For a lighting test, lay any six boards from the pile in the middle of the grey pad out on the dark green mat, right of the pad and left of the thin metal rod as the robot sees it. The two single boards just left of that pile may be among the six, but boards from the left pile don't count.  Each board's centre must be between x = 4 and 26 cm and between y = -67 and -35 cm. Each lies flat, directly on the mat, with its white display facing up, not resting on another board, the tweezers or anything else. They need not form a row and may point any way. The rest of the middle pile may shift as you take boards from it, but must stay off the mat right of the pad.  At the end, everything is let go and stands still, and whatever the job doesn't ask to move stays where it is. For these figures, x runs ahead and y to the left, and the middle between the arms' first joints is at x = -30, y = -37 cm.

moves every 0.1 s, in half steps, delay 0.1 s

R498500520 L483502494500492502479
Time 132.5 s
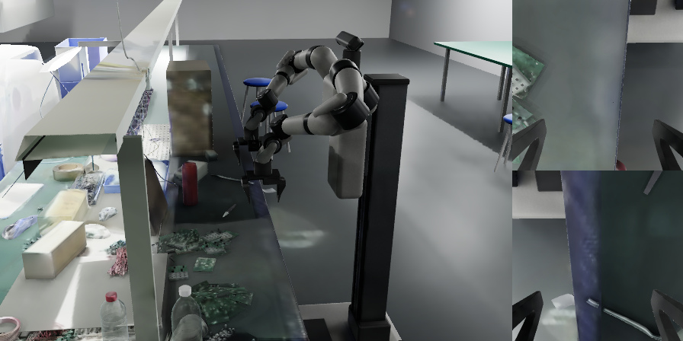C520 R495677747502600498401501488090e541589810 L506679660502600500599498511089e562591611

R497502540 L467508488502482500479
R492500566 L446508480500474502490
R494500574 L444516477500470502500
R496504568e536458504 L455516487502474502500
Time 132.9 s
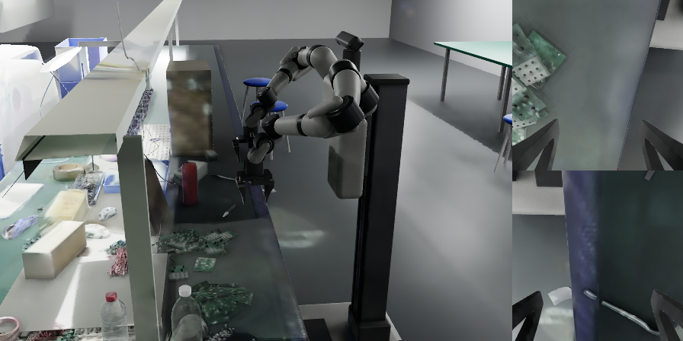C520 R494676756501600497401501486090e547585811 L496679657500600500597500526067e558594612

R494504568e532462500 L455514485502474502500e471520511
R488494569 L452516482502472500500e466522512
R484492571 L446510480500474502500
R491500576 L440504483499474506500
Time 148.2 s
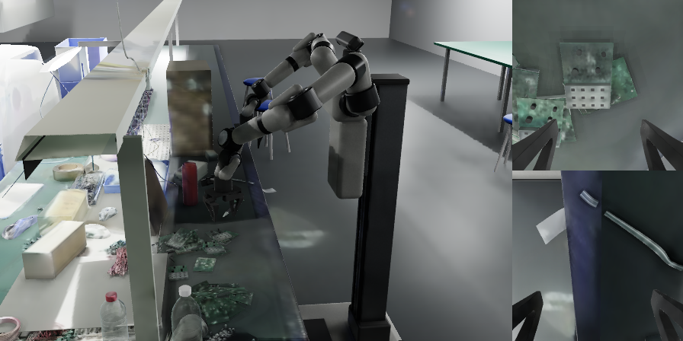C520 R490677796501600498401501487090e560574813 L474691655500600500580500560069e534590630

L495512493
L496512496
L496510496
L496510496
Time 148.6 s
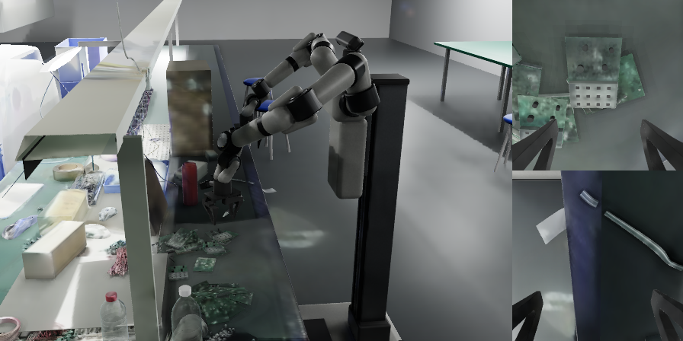C520 R490677796501600498401501487090e560574813 L474694654500600500580500560069e534591630

L494510495
L494510495
L496506498
L496502498
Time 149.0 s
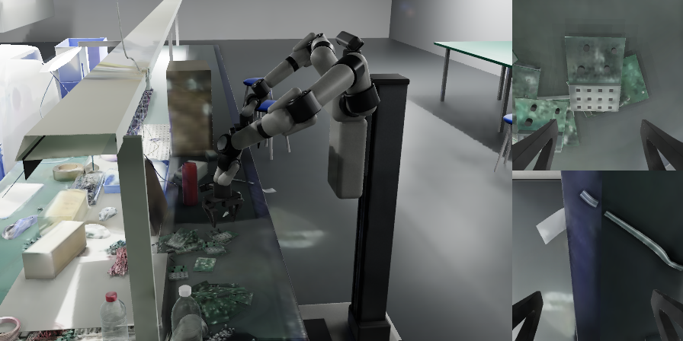C520 R490677796501600498401501487090e560574813 L474696653500600500580500560069e534592630

L496500498
L496498498
L496498498
L496500498
L496500500
hold
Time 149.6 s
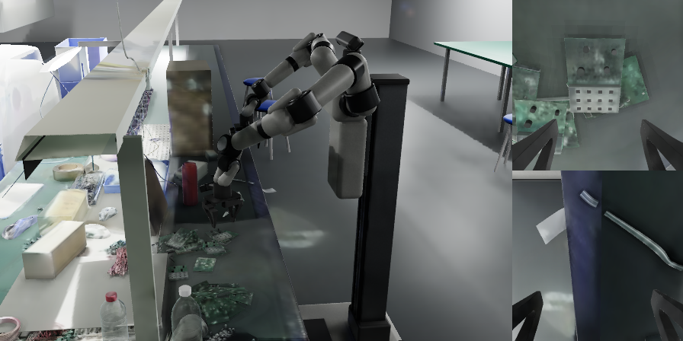C520 R490677796501600498401501487090e560574813 L474696653500600500580500560069e534593630

hold
hold
L496520500
L494540497
L498546500
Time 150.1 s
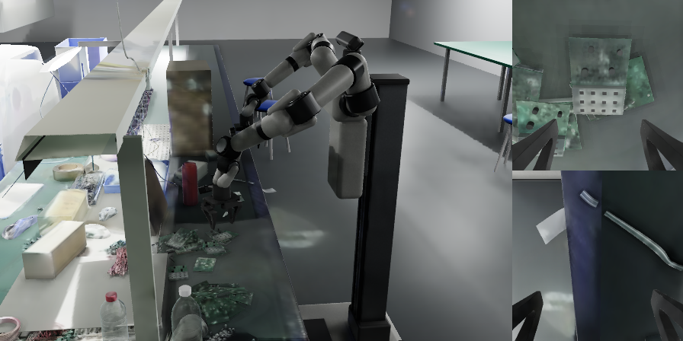C520 R490677796501600498401501487090e560574813 L473699652500600499579501561069e533595631

L500538504
L495526506
L495518506
L498514504
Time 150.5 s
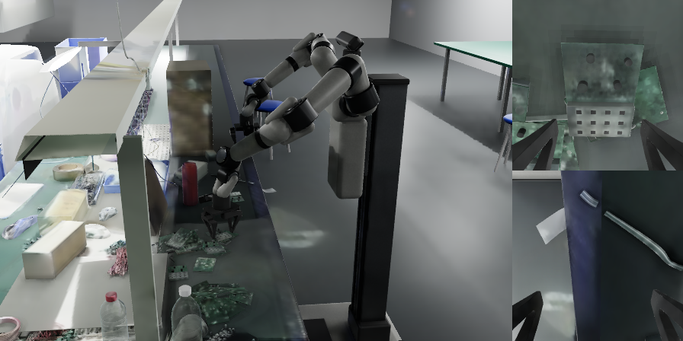C520 R490677796501600498401501487090e560574813 L473706652500600500580500561069e532599632

L498510502
L496504502500502502478
L496500502500502502478
L498500502500502500489
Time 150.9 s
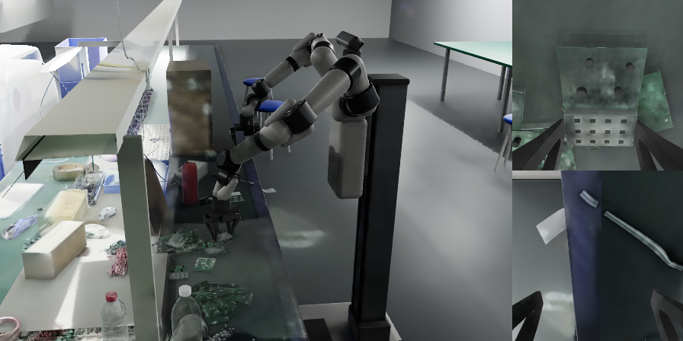C520 R490677796501600498401501487090e560574813 L473707652500600500580500560054e531600632

L500500502500500500493
L500500504500500500493
L500500502500500500493
L508486503
L518472504
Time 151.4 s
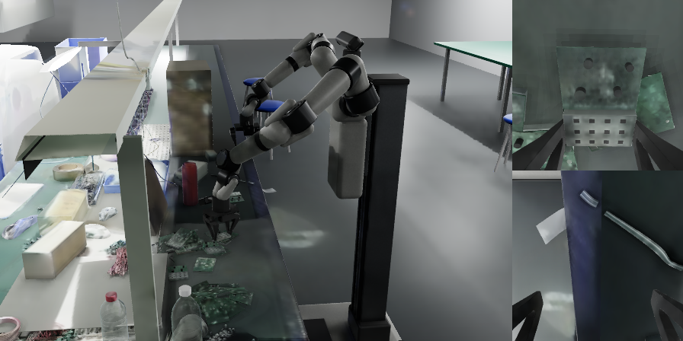C520 R490677796501600498401501487090e560574813 L473707653499600500580501560054e532599632

L518448516
L508430517
L494428538
L490436551
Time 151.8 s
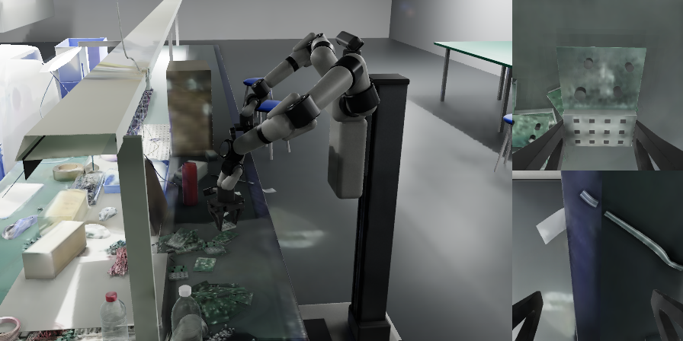C520 R490677796501600498401501487090e560574813 L476697658501600500580500560054e533595631

L492460535
L494482517
L500496498
L501496494
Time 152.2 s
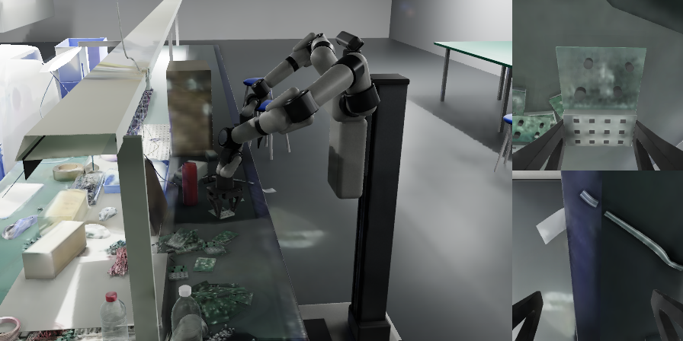C520 R490677796501600498401501487090e560574813 L475692663500600501580500560054e532592632

L501496494
L500496496
L500496496
hold
hold
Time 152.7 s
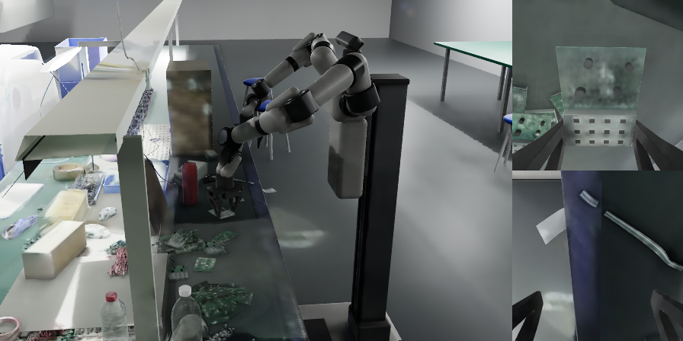C520 R490677796501600498401501487090e560574813 L475692663500600500580500560054e532592632

hold
hold
L493502509500510500490
L484504518500518500490
L472506533502528498504
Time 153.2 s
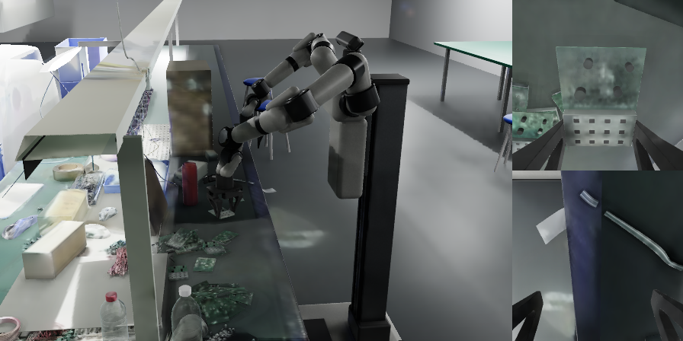C520 R490677796501600498401501487090e560574813 L474692663500600499583500556054e531592634

L463506542502536500500
L461506544502538500490
L463506546500540500490
L463508544500540500504
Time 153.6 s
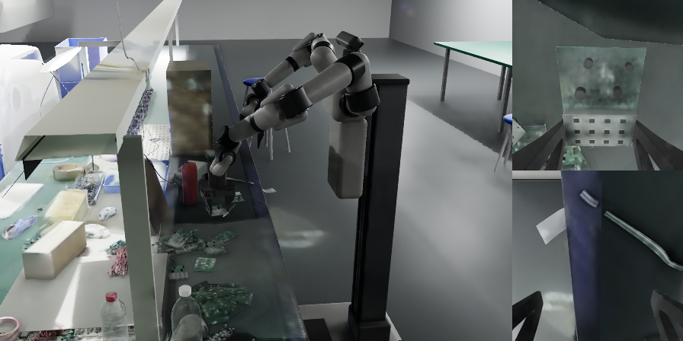C520 R490677796501600498401501487090e560574813 L467693671500600500595500532054e527591640

L463508544500540498500
L463508544500540498490
L465508544500540500490
L467508544500540500504
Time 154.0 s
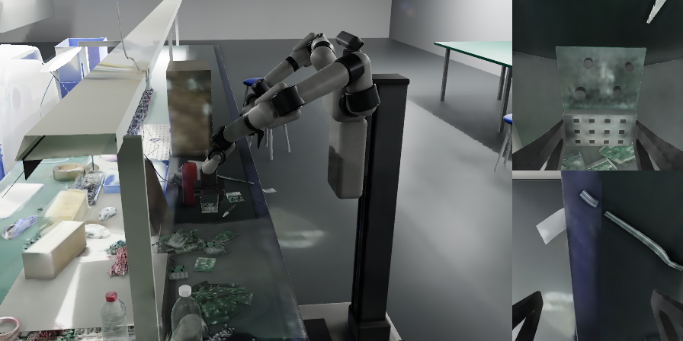C520 R490677796501600498401501487090e560574813 L459695680499600500600501505054e523592648

L467510543500540498500
L469512541500540496490
L469512543500538498490
L470516547500538498504
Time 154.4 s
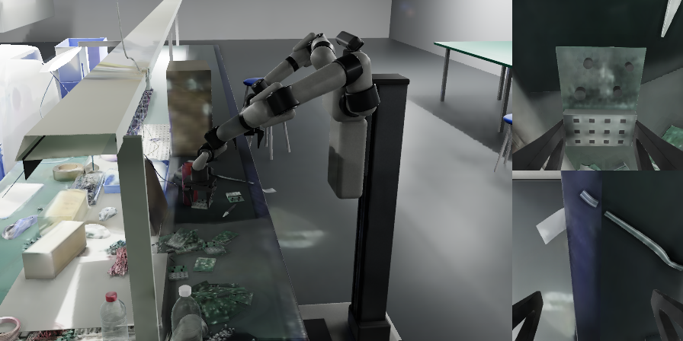C520 R490677796501600498401501487090e560574813 L450695686498600499597501477054e520595656

L470516549500540496500
L472518547500538496490
L477522544500536496490
L488538533500526496504
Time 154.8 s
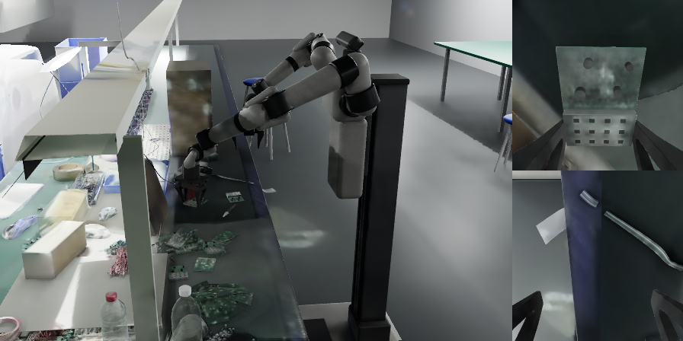C520 R490677796501600498401501487090e560574813 L443696694498600499588501452054e517600665

L499546522500514496500
L506546517500510496490e497536530
L507536511500506496490e498528520
L509530507500502496504
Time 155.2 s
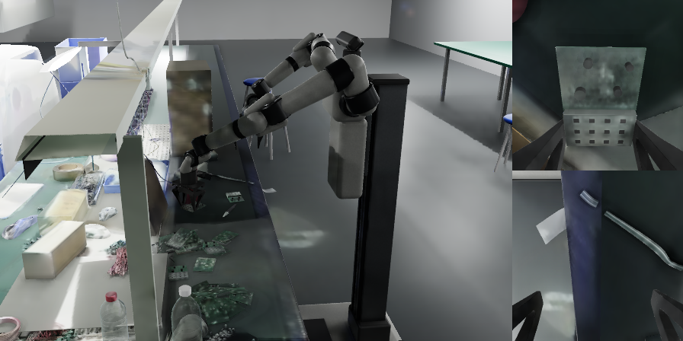C520 R490677796501600498401501487090e560574813 L441703698498600499584501446054e515606673

L510528503
L508520503500502498490
L509516505
L508516503500502498504
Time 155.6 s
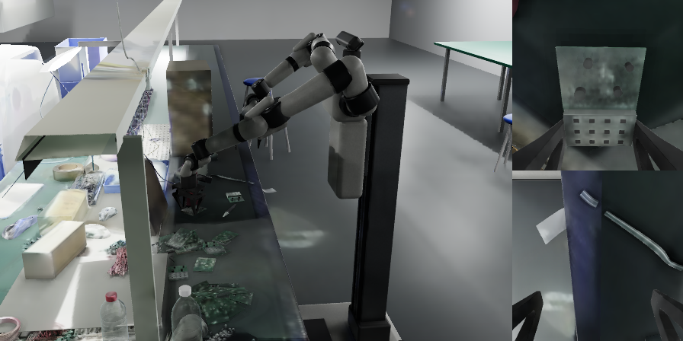C520 R490677796501600498401501487090e560574813 L441706697498600499584501446054e515608675

L508520503
L508516503500502496490
L509516505
L509516505500502498504
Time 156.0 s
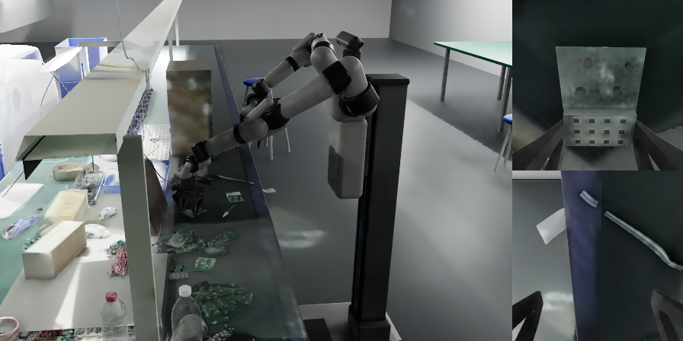C520 R490677796501600498401501487090e560574813 L440707698498600499584501445054e515609676

L512516503500500496521
L508510499498500498521
L508508499498500498514
L506506499
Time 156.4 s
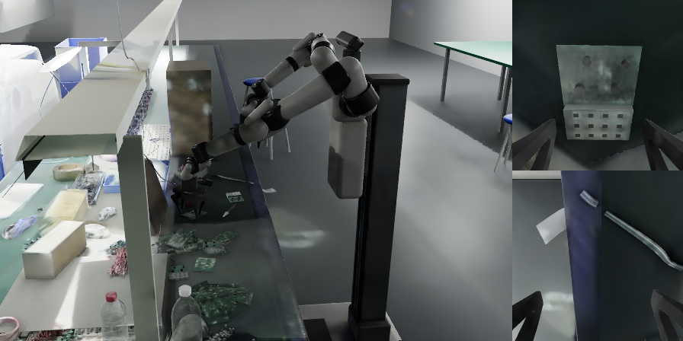C520 R490677796501600498401501487090e560574813 L442709698499600498583500445073e515610677

L504504498
L504506498
L504504500
L506504501
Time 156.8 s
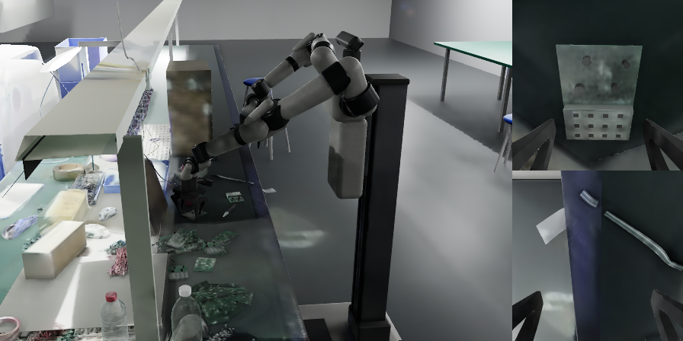C520 R490677796501600498401501487090e560574813 L441709698499600499584500445073e515610677

L504502498
hold
hold
hold
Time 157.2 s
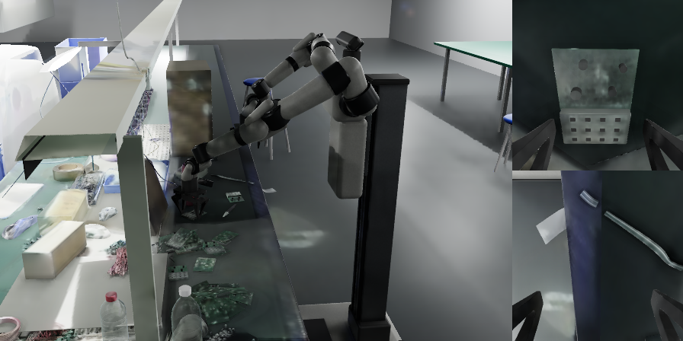C520 R490677796501600498401501487090e560574813 L442709698499600498584500445073e515609676

L500476500
L500456498
L501430470500488504495
L507418438499476506495
L517424405499468506500
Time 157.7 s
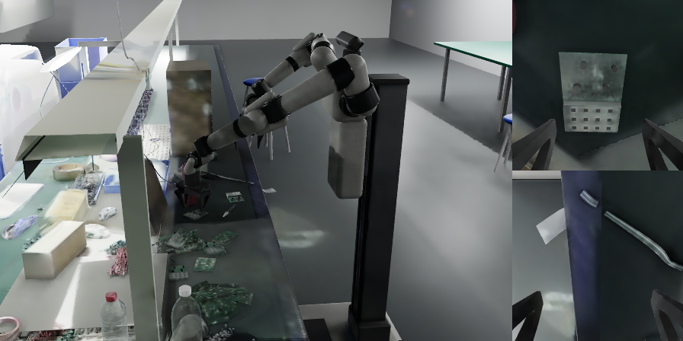C520 R490677796501600498401501487090e560574813 L447700697502600501587498451069e517601668

L517428391497462508500
L523450406497466506500
L523468422499470506500
L521482442502478504500
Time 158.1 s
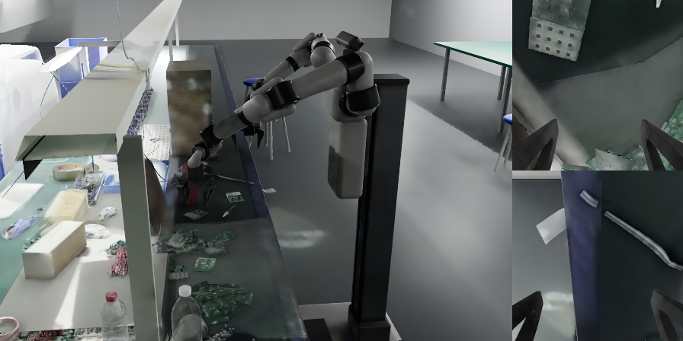C520 R490677796501600498401501487090e560574813 L451690678498600500596501474069e522589653

L523492440500476502500
L524496430500472504500
L523500440500476504500
L523498438500476502500
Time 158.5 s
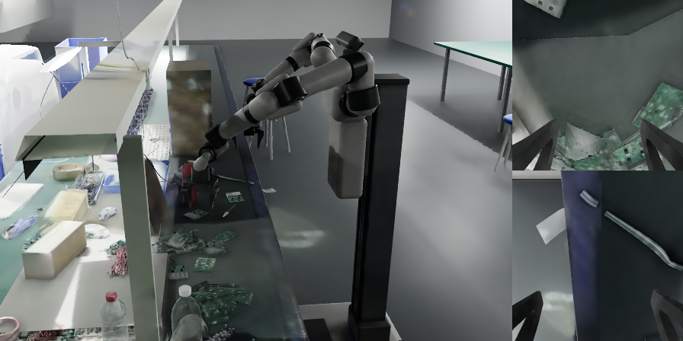C520 R490677796501600498401501487090e560574813 L455689668497600500599503489069e525585646

L526498434500474502500
L523498442500476504500e525496461
L523500436498474504500e527498459
L523498436502472504500
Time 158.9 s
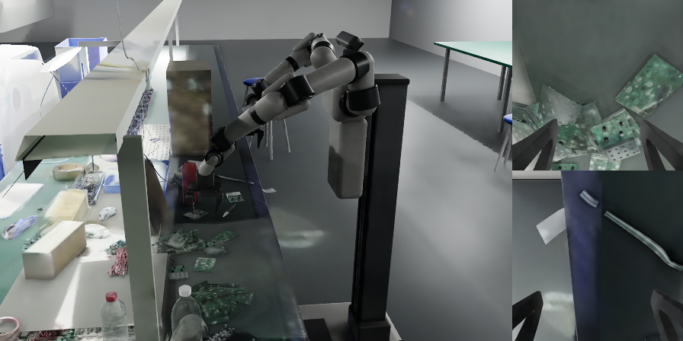C520 R490677796501600498401501487090e560574813 L459687654494600498599506508069e531583638

L528506445502478500500
L529506441500476500500
L529504437500472502500
L528506449502476502500
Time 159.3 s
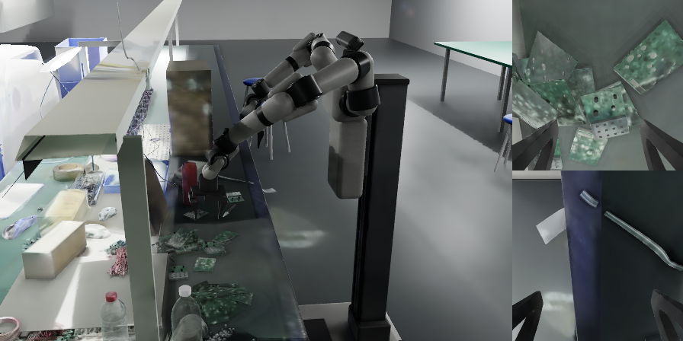C520 R490677796501600498401501487090e560574813 L463687643493600499596507526069e535582633

L526510445500478502500
L525514455500480502500
L524514463500482500500
L520512470500486500500
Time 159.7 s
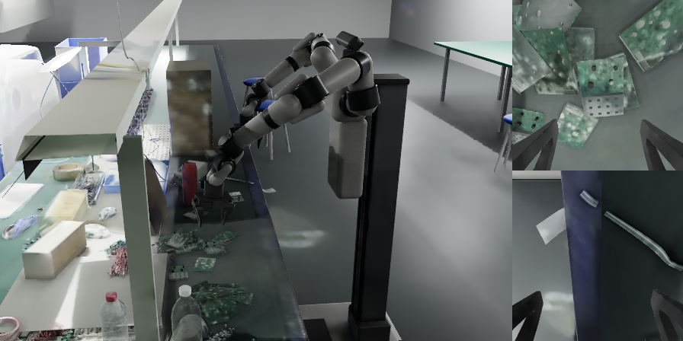C520 R490677796501600498401501487090e560574813 L467688633492600498592508539069e539583629

L512508481500492500500
L507512491
L504518496500496500500
L504520496
